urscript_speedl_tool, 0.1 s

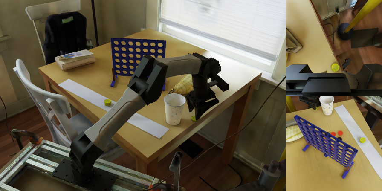R 214 695 831, 22 97 8, 34 0 -94, 53. Camera 726, 0 59 81, 100 0 0

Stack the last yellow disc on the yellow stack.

speedl(in_tool([-0.003, 0.009, 0.043, 0.00, 0.00, 0.00]), a=5)
rq_move(72)
